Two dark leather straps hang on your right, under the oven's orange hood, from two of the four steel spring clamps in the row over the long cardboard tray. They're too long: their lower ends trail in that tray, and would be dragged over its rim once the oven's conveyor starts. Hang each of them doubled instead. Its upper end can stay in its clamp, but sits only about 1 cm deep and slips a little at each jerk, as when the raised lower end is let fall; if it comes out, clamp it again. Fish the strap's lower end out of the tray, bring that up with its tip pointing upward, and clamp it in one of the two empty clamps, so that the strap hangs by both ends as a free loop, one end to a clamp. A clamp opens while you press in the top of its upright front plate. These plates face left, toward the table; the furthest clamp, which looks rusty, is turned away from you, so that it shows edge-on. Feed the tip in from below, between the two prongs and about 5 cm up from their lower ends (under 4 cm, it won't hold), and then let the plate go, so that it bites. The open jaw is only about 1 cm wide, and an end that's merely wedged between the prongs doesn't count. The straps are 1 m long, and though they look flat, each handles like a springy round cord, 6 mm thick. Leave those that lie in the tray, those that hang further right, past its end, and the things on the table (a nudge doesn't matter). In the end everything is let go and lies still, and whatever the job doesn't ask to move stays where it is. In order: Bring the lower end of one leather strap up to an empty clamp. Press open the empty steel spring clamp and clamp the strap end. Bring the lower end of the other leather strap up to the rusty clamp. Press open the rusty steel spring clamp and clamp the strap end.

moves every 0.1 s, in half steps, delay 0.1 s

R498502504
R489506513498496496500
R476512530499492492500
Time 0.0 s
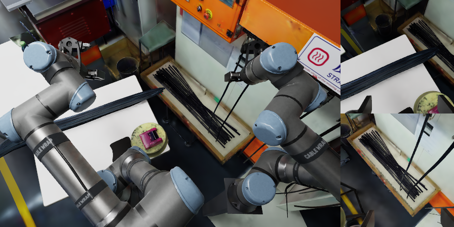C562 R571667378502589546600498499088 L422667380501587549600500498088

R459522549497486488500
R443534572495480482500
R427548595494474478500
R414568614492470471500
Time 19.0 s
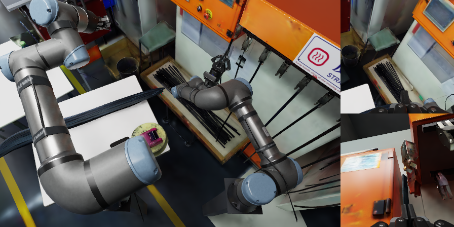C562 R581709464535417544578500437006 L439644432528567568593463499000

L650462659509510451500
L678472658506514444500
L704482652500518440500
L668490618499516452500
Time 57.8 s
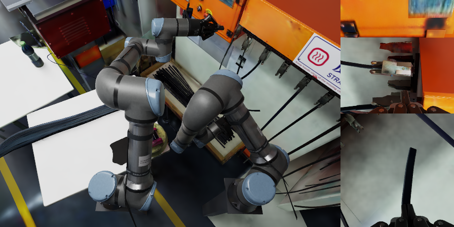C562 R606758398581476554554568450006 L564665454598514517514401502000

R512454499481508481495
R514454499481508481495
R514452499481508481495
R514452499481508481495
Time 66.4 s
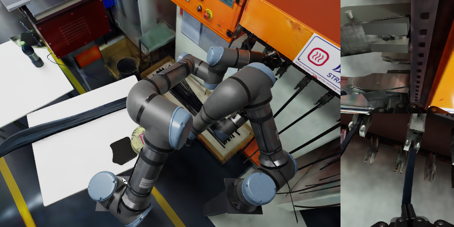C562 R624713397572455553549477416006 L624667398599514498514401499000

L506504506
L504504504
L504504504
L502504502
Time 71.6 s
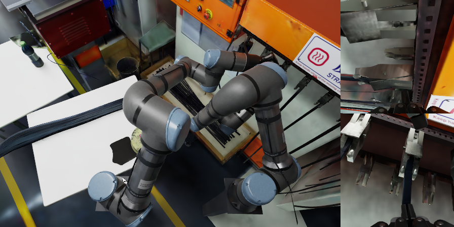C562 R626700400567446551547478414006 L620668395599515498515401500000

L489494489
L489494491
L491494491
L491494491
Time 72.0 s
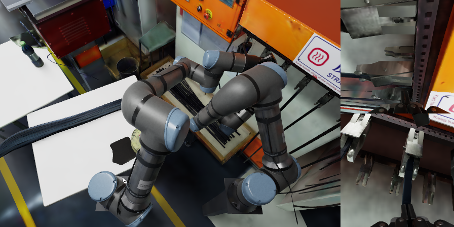C562 R626700400567446551547478414006 L619668394599515498515401500000

L491494491
L489494491
L489494491
L489494491
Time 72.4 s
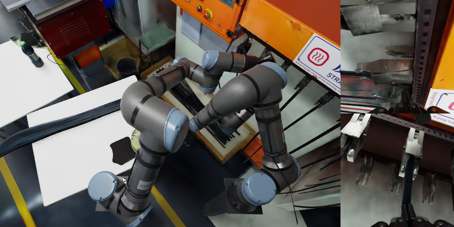C562 R627700400567446551547478414006 L618668394599515498515401500000

L491496491
L490496493
L490496493
L490494493
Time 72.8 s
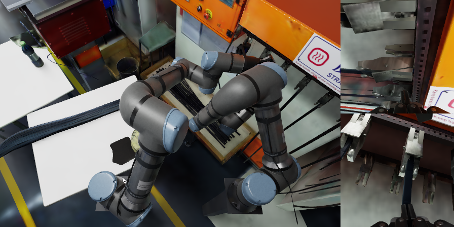C562 R627700400567446551547478414006 L617668393599515498515401500000

L492494493
L492494493
L494494496
L494494496
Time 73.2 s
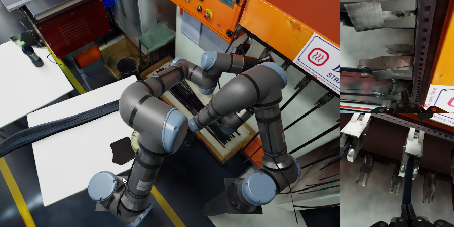C562 R627700400567446551547478414006 L617668392599515498515401500000

L496494496
L496494498
L496496498
L498496498
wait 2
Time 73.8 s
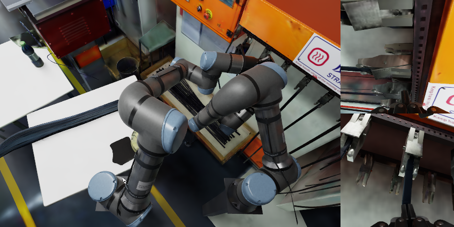C562 R627700400567446551547478414006 L616667392599515498515401499000

hold
hold
hold
R500498500500500500539
R500498500500500500539
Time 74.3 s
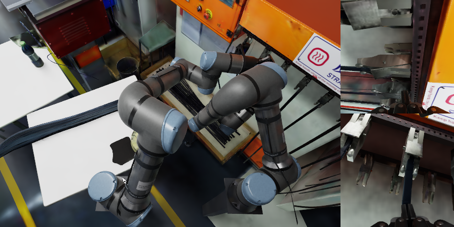C562 R627700400567446551547478414006 L616667392599515498515401499000

R500498500500500500539
R500500500500500500539
R500500500500500500531
R500502500500500500516
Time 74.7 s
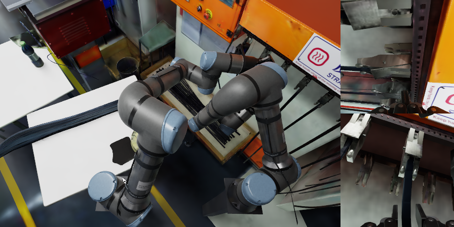C562 R627700400567446551547479414035 L616667392599515498515401499000

hold
hold
hold
hold
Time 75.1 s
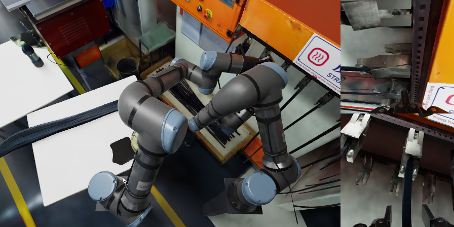C562 R627700400567446551547479414045 L616667392599515498515401499000

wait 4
R492504493 L490500505
R485508487 L479500513
R477512480498500502500 L469500518
R472514476 L460500521
R472514476 L458498521
R470514476 L456498521500500500535
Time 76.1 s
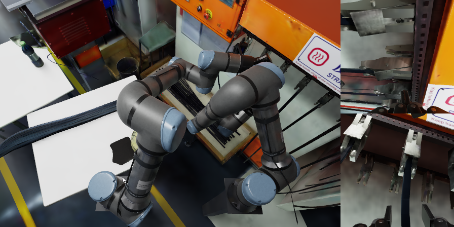C562 R624702397567446551547478414045 L613667394599515498515401500000

R472514476498500504500 L458498521500500500535
R472514476 L458496521500500500535
R474512476 L463496520500500500535
R475512478 L465496518500500500522
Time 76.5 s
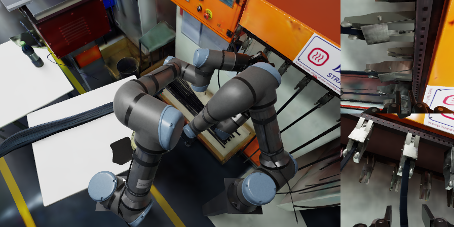C562 R621703395568447551547478415045 L609667396599515498515401500021

R477510480 L467498516500500500506
R481508485 L473498512
R483508485498500502500 L475498512
R485506487 L477498510
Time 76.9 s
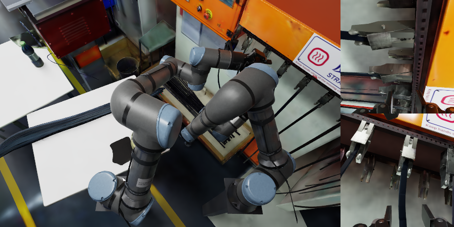C562 R618705392568448551547478415045 L605667399599515498515401500035

R487506487 L477496510
R487506489 L479496509
R489506489 L481496509
R489506491500500502500 L481498507
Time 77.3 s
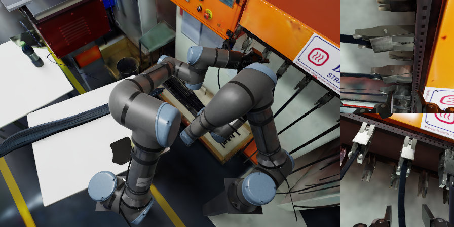C562 R616705391569449552547477415045 L603667400599515498515401500035

R491504491 L483498507
R491504491 L485498507
R491502491 L486498505
R492502493 L488498505
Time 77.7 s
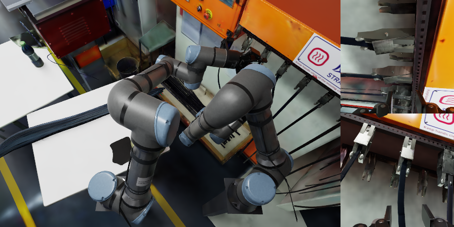C562 R615706390569449552547478415045 L601667401599515498515401500035

R492502493 L488496505
R494502494 L490496505
R494502494 L490496503
R494502494500500502500 L490498503
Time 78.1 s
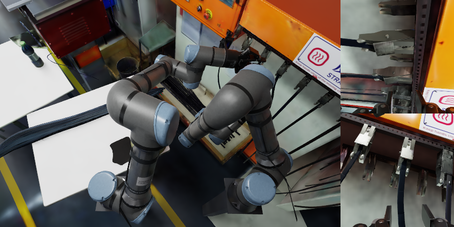C562 R614707389569449552547478415045 L600667401599515498515401500035

R494500496 L490498503
R494500496 L490498503
R494500496 L490498503
R494502496 L490498503
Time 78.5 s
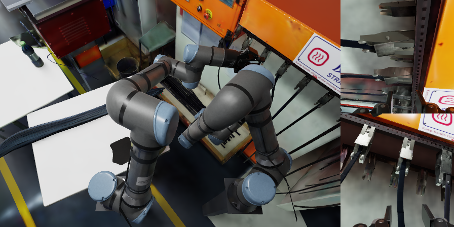C562 R613707388569450552547478415045 L599667402599515498515401500035

R494502496 L490496503
R494502496 L490496503
R496500496 L492496503
R496500496 L494498502
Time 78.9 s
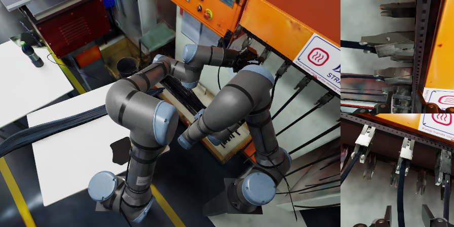C562 R613707388569450552547478415045 L598667402599515498515401500035

L496498500
L496498500
L496498500
L496498500
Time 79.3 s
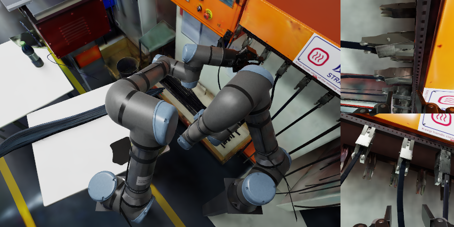C562 R612708388569450552547478415045 L598667402599515498515401500035

hold
hold
hold
hold
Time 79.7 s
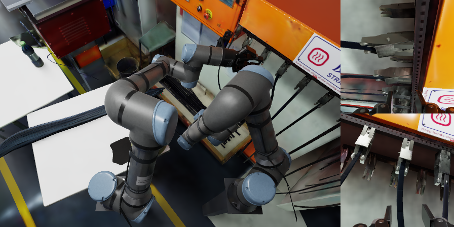C562 R612707387569450552548478415045 L597667402599515498515401500035

hold
hold
hold
hold
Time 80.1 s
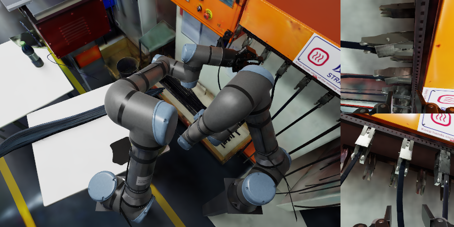C562 R612707387569450552548478415045 L597667402599515498515401500035

hold
hold
hold
hold
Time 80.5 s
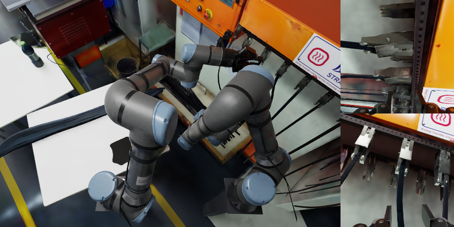C562 R612707387569450552548478415045 L597667402599515498515401500035

hold
hold
hold
hold
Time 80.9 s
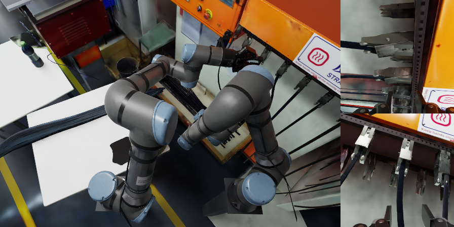C562 R612707387569450552548478415045 L597667402599515498515401500035

done
